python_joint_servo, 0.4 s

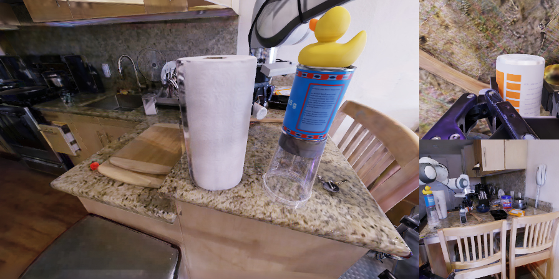R joints 10 30 -6 -81 3 110 12, 696 62 71, -3 -1 -100, 16 99 -2, 49. Camera 328 543 303, 70 -49 -53, -58 -81 -2
arm.servo_j([0.166, 0.528, -0.101, -1.417, 0.057, 1.927, 0.209])
arm.gripper.move(0.049)

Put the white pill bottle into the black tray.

arm.servo_j([0.135, 0.520, -0.105, -1.415, 0.032, 1.920, 0.099])
arm.gripper.move(0.010)
